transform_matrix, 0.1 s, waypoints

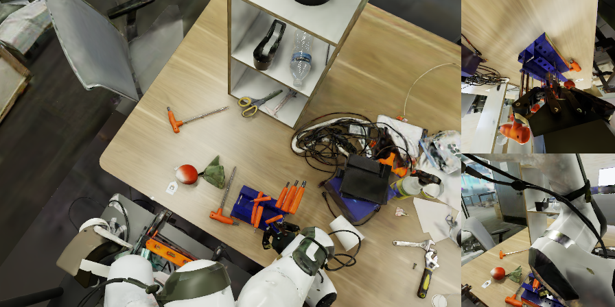R 392 -197 139, 36 58 -73, -84 55 3, 10. Camera 251 -115 1345, 22 13 -97, 54 -84 1
matrix: -0.417 -0.837 0.355 0.392 -0.605 0.547 0.578 -0.197 -0.678 0.026 -0.734 0.139; gripper: 0.010

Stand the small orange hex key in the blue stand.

matrix: -0.420 -0.836 0.354 0.390 -0.603 0.548 0.580 -0.197 -0.679 0.030 -0.734 0.121; gripper: 0.000
